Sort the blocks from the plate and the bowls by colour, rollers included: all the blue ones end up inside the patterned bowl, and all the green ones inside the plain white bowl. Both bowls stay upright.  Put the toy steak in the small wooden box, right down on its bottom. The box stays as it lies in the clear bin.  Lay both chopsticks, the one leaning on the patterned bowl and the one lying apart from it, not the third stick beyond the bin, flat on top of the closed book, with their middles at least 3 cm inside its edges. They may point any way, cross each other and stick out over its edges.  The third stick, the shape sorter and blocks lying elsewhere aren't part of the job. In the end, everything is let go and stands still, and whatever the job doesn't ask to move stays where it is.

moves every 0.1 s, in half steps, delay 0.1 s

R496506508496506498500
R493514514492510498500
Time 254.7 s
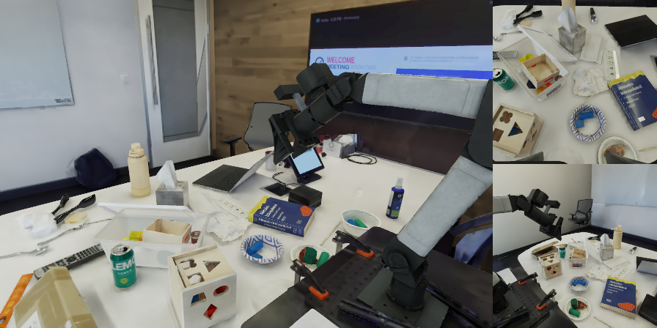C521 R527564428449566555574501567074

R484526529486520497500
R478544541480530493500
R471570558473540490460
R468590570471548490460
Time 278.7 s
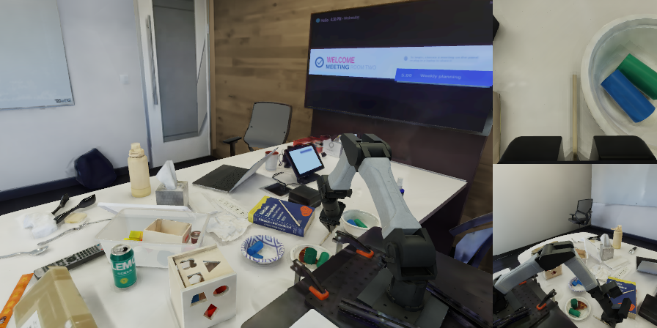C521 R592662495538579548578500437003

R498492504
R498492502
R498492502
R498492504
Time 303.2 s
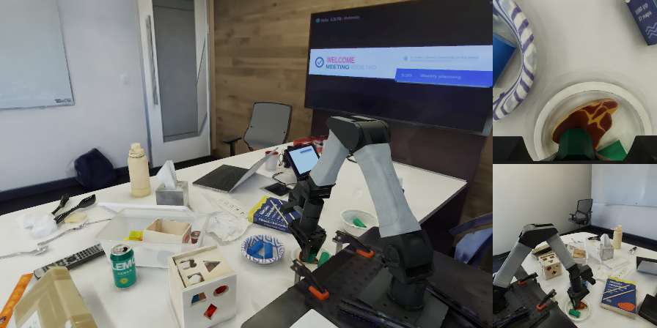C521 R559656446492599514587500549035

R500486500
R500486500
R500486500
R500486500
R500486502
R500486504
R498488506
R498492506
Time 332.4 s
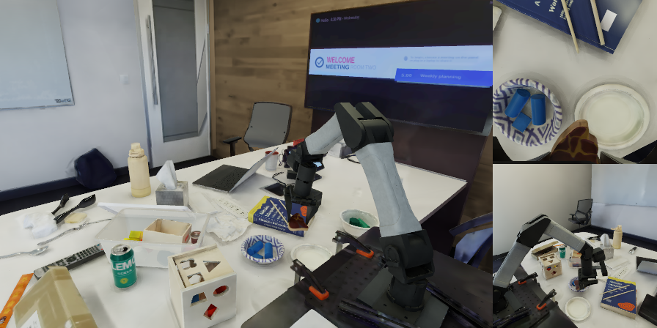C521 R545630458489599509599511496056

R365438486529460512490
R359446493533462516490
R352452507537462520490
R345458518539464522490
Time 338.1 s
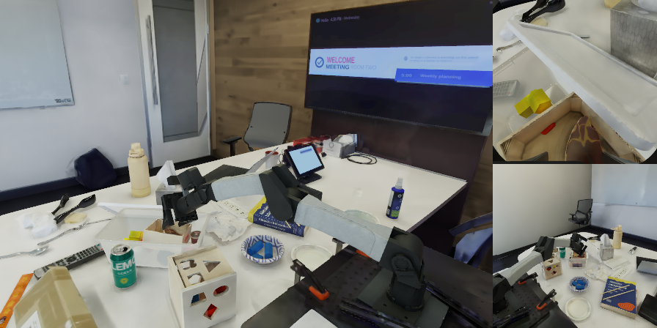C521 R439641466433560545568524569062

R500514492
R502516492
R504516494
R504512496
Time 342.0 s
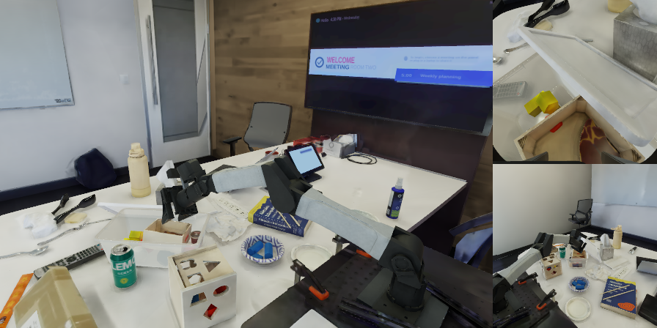C521 R440632464433561543567524570063

R552422465
R556428465504502504500
R552442467506502508500
R546450471507500510500
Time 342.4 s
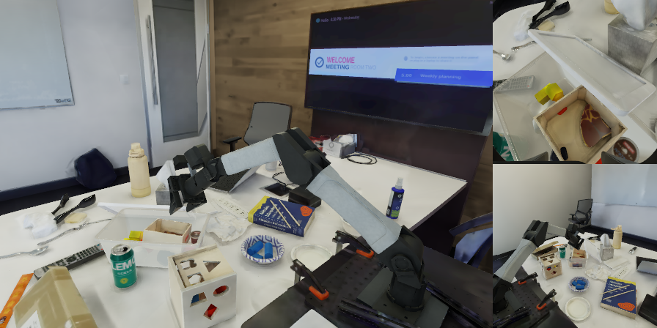C521 R450620457435564541568524569063

R535460480507500510500
R527466484507500510500
R517472489506500508500
R515478491506500508500
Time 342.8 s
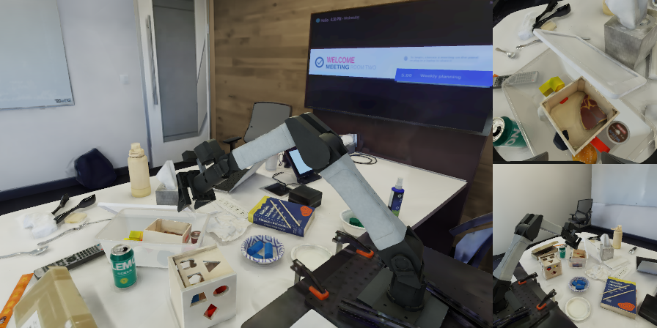C521 R457615452435563542568524570063

R512482495504500506500
R512484497504500506500
R506486500504500506500
R502490500504500506500
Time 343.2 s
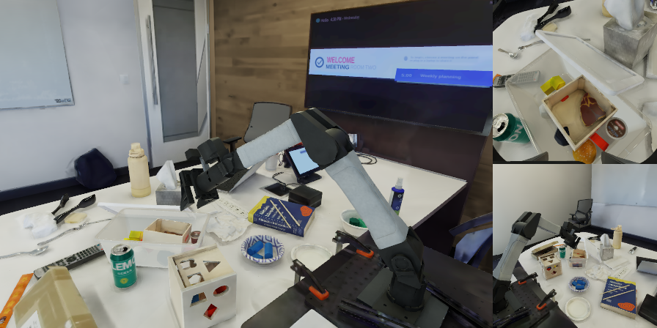C521 R459613450434562542567524570063

R500492502504500504500
R500494502
R500494502
R500494502
R500494502
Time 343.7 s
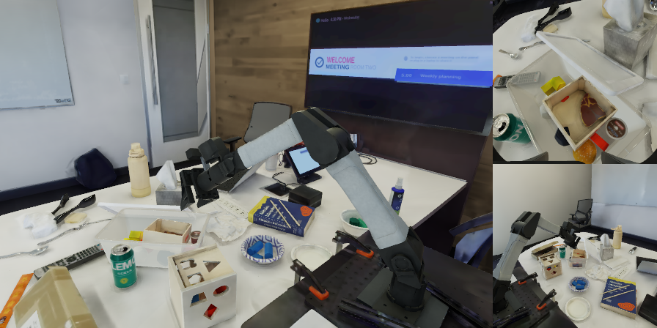C521 R459613450434561543567524570063

R500494502
R500496502
hold
hold
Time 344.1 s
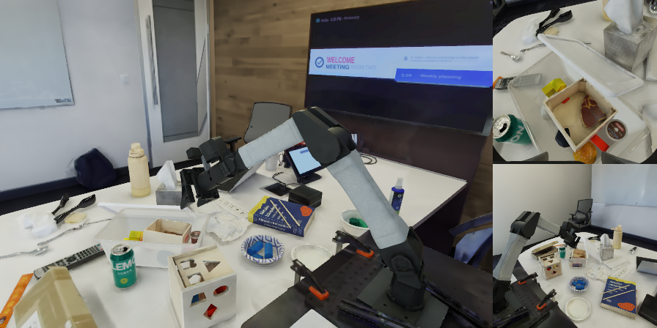C521 R459612450433560543567524570063

hold
hold
hold
hold
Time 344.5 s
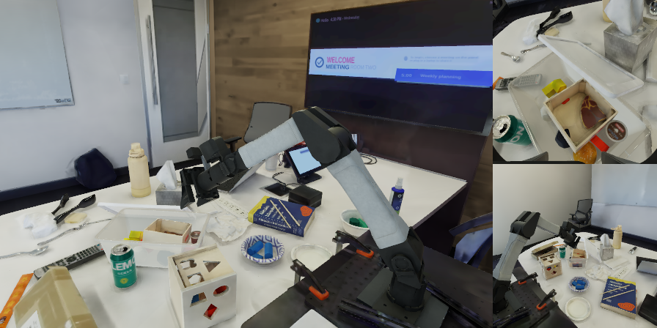C521 R459612450433560543567524570063

hold
hold
hold
hold
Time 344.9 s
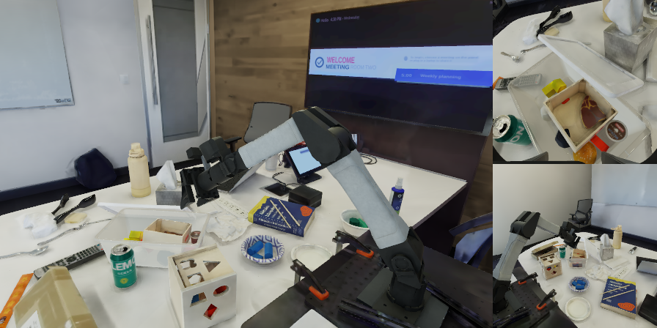C521 R459612450433560543567524570063

hold
hold
hold
hold
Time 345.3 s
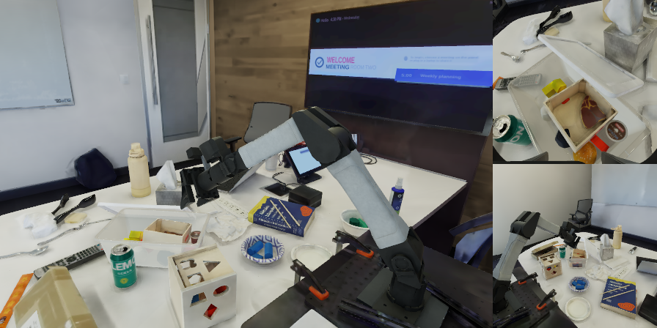C521 R459612450433560543567524570063

done
